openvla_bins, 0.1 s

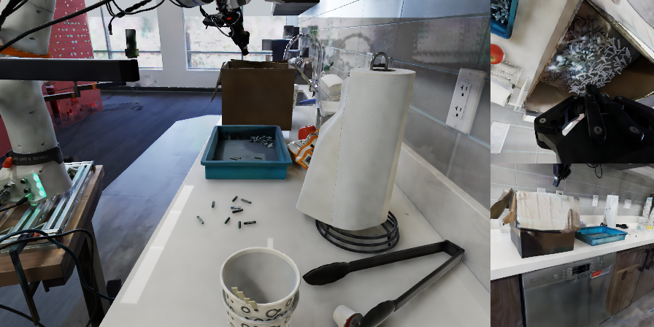R -1 -454 1233, 33 73 59, -50 -40 77, 5. Camera 380, 0 -92 -39

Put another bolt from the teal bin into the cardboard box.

128 127 130 128 128 128 0
